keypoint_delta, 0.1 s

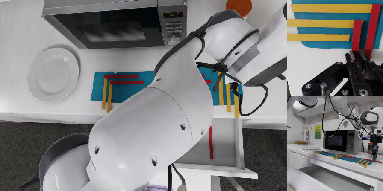R 216 688 216, 1 100 0, 4 0 100, 11. Camera 714, -19 96 22, 98 20 0

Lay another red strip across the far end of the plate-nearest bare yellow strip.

R501505506499501510498501487
